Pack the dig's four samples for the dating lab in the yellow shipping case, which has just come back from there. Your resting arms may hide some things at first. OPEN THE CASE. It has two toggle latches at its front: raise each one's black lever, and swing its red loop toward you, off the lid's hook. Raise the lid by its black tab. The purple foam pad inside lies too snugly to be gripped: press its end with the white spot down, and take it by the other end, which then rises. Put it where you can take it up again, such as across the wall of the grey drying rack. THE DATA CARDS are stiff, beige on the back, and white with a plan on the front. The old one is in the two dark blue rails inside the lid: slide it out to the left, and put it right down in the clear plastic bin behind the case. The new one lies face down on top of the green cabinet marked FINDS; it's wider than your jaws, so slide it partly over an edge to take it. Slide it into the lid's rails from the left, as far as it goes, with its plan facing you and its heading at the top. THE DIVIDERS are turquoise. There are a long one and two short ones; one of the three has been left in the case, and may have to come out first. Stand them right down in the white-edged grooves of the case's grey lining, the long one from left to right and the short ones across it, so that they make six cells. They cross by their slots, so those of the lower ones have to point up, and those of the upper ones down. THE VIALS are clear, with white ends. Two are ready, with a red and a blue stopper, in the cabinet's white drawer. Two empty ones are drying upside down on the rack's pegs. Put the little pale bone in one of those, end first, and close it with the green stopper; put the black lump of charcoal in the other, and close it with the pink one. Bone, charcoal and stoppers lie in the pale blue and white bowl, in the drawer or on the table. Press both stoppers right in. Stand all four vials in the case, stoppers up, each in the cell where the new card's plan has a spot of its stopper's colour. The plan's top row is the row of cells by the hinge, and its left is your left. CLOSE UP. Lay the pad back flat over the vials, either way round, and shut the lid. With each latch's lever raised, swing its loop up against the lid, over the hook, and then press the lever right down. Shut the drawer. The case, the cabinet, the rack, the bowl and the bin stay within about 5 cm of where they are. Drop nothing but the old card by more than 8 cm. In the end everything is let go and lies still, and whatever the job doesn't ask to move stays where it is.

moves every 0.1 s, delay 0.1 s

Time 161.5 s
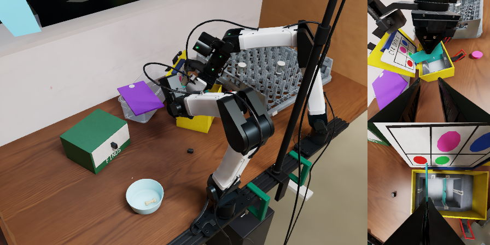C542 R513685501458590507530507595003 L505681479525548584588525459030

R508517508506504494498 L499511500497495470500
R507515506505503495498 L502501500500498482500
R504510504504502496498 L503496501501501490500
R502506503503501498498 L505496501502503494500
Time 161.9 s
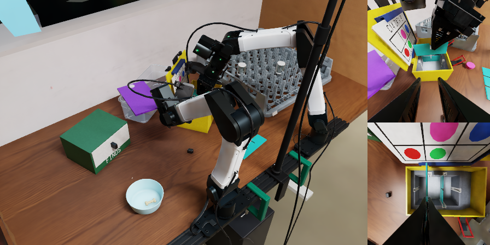C542 R515688503462592512533502594003 L503685479529545584594504465030

R501503502 L504495501502503496500
L504495502502503497500
L504495502502503497500
L503496502502502498500
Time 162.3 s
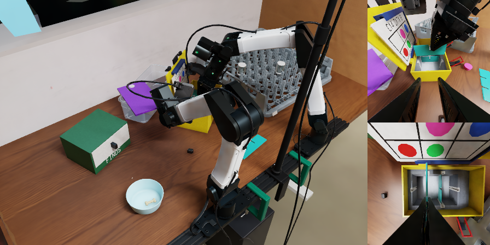C542 R516689503463592514534500594003 L504685478532544584593501464030

L501496502
L500496502
L499497501
L499498501
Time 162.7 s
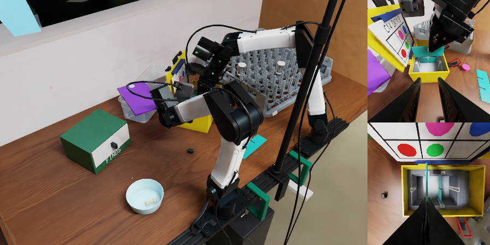C542 R516689503463592514534500594003 L505685478533543584593500463030

L498498501
L499498501
L499498501
L499498501
L499498501
L499498501
L499498501
L499499501
L499498501
L499499501
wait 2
R499506499499500498498
R499512499499500497498
R498518499498500496498
R498520499498500495498
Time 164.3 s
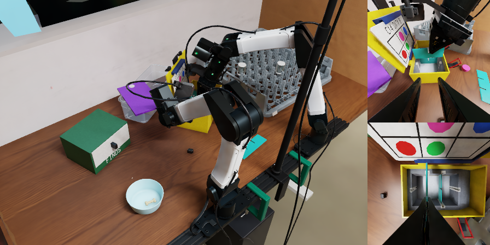C542 R516692503465593513534500594003 L505684479533542584593501463030

R498514499499500497498
R498507500
R498501500
hold
